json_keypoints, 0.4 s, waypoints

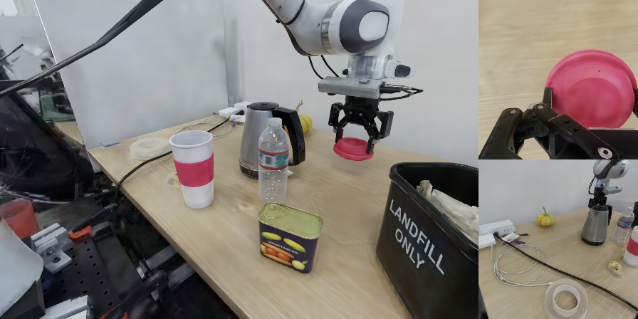R 720 -187 82, -2 -1 -100, 10 99 -1, 82. Camera 133 -412 336, 59 68 -45, 74 -67 -3
{"arm": {"points": [722.8, -185.4, 202.2, 715.0, -237.6, 83.0, 725.6, -136.1, 81.5]}}

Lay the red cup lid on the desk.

{"arm": {"points": [730.9, -187.2, 170.1, 727.9, -219.0, 50.3, 734.3, -157.1, 49.9]}}
